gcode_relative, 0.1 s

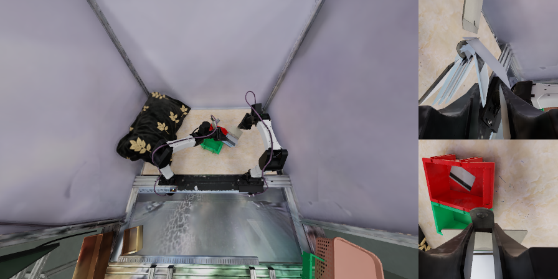R 365 -236 228, 52 25 -82, -37 -80 -48, 20. L 264 -123 213, 20 -94 -28, -44 -34 83, 21. Camera -165 -26 972, 49 3 -87, 0 -100 -4

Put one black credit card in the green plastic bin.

T1 G91 G1 X0.0 Y0.0 Z0.0 A0.0 B0.0 C0.0 S8.6
T2 G91 G1 X0.0 Y0.0 Z0.0 A0.0 B0.0 C0.0 S22.2
